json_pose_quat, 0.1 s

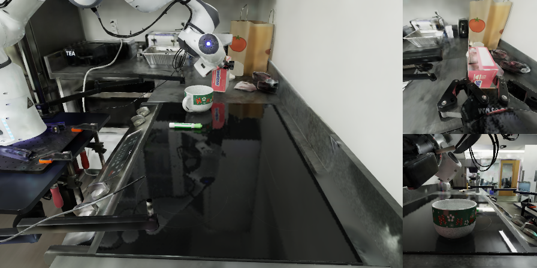R 691 446 136, 14 88 -46, 98 -17 -2, 62. Camera 661 -770 445, -4 88 -48, 100 5 0
{"arm": {"position": [0.691, 0.446, 0.136], "rotation": [0.341, -0.656, -0.546, -0.394], "gripper": 0.062}}

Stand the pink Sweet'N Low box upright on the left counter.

{"arm": {"position": [0.698, 0.448, 0.113], "rotation": [0.337, -0.647, -0.552, -0.404], "gripper": 0.022}}
